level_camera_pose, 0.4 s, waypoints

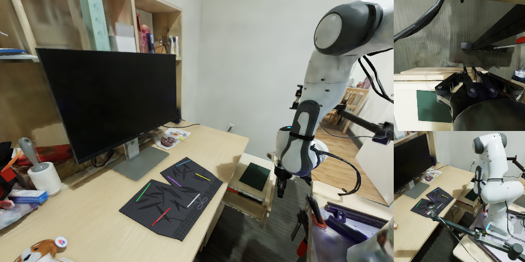R 440 590 538, 16 98 -9, -51 0 -86, 20. Camera 526, 3 45 89, 100 -6 0
R610648384516598491449500414020

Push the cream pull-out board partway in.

R593650394499600501450500413021
